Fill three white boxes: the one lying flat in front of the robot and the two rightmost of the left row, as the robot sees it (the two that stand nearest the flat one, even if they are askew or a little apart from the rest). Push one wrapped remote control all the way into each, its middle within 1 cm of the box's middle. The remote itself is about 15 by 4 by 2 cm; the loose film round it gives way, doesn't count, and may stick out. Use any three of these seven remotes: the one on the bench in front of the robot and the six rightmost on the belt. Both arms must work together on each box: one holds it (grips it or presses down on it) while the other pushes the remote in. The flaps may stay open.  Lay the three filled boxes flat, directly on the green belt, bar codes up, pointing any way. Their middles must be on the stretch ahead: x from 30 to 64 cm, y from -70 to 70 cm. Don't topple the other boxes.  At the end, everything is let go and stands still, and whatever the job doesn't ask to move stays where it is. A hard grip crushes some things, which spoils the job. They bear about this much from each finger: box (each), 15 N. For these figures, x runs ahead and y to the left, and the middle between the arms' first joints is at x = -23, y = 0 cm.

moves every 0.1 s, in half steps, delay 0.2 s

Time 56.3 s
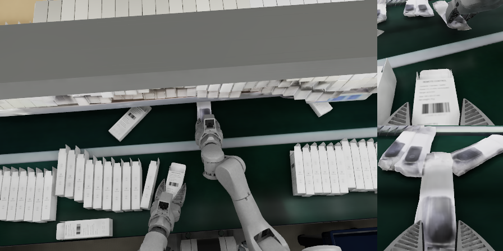C570 R512819375494571570600501507046e549771243 L481820311518564575597500477070e413742185

R528490446500478498500 L519492495500524500500
R532502437498470499500 L519494495502528500500
R529508452497478497500 L515498494502520501500
R529506452499478496500 L515498494500520502500
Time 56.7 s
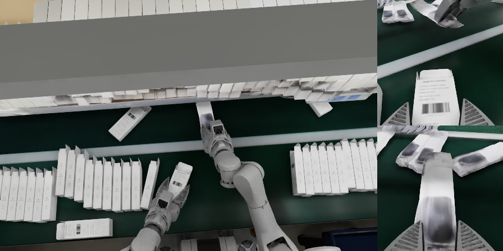C570 R517815364482571568597501525046e560774239 L485819311531564570591500459070e406737189

R530504439500470498500e628502483 L519496495500528500500
R532508453499478496500e611498491 L510496498502520500500
R535506456499476496500 L512494499502520500500
R533502442500470498500 L519494495500526500500
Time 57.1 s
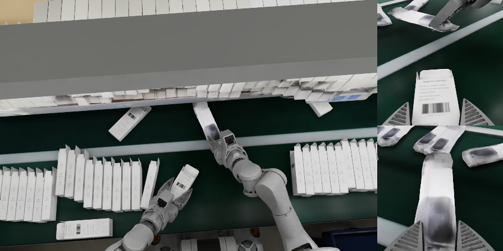C570 R522816355473572564592499540046e580775236 L488819309541564565585500447070e400733194

R530504454500478498500 L512496499502520501500
R526508448500476498500e618452485 L513496501502520501500
R530504439500470498500e642428484 L515494501502528500500
R531508451499478496500 L509492504504520499500
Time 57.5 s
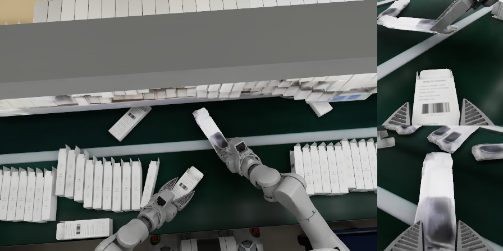C570 R527815346461572558583500556046e601769234 L491819307551565557575499434070e396729200

R528510446497476497500 L507498504504520501500
R527504436498468499500 L512500499502528501500
R524510449499476496500 L505498505502520501500
R525514440497476497500 L504498507504520501500
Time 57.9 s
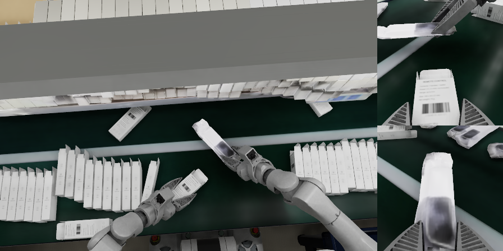C570 R534814337452572550571499570046e621756231 L494819306560564547562499422070e393726206

R531506435498470499500 L511502501502528500500
R525516440495478497500 L504500507504522501500
R523522433493476498500 L501498512505520503500
R529508433498468499500 L506502501502528501500
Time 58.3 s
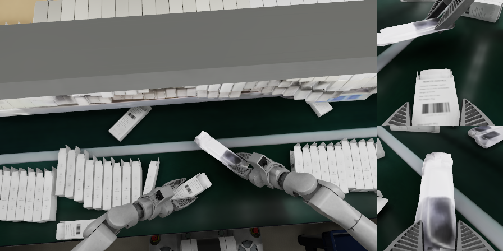C570 R539814327445573541559499581045e632741226 L495820306567564538550499414070e391725214

R522516439496478499500 L500498510504520501500e500510525
R521518433494478499500 L500496516506520501500e503516522
R531508433498470499500 L508500506504526499500
R523512443496478499500 L502496516506520501500
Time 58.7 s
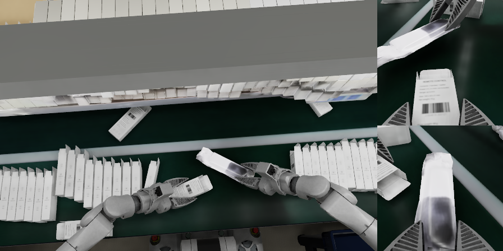C570 R544814318439573531543498590045e636733221 L497821304572564526536498407070e390725221

R520512446496480499500 L500494518507518502500
R521506452498476499500 L503500505504520501500
R521508452498478499500 L501496512504518501500
R514506466498486500500e497500486 L501496512504514501500
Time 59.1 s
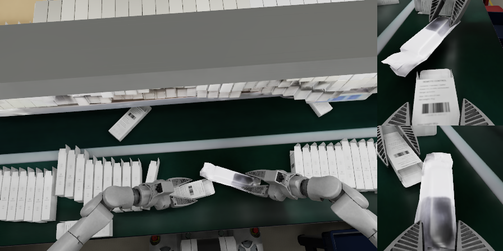C570 R549815309436574519527499596045e637729218 L498822304576564515522498402070e391728227

R505510470498478499500e501502512 L503498512506520501500e511526526
R498514474499470496500 L505502505504526501500e513532536
R497508488501478496500 L507496513504518499500
R496506499500488498500 L502496518506510499500
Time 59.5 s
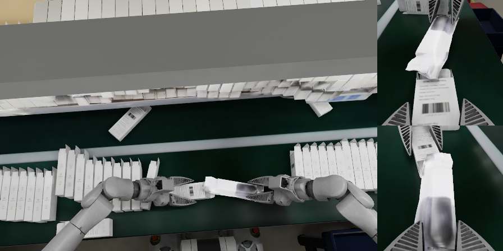C570 R550817302435575508512500599045e638729219 L499823302577564504507498400070e392731232

R492506500500490498500e497514521 L500502508504506501500
R491504504500492498500e494520516 L501504504502506501500
R490502511501494498500 L500506502502506500500
R492502508501494498500 L499504506
